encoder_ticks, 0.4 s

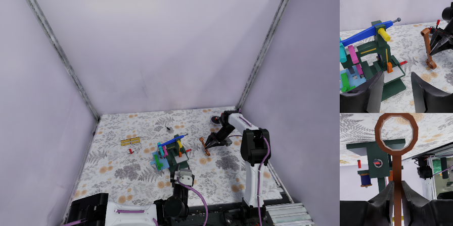R joints -2 128 104 -87 -35 66, 354 -192 103, -26 59 -77, -95 -30 9, 12. L joints -87 85 39 58 -72 11, 186 -19 236, 97 -24 7, -24 -97 1, 41. Camera -95 53 879, 70 -5 -72, -9 -100 -2
2023,3500,3231,1063,1648,2802,12,1060,3017,2495,2708,1228,2174,41

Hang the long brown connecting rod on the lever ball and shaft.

2046,3580,3307,1022,1405,2753,0,1060,3017,2495,2708,1228,2174,42
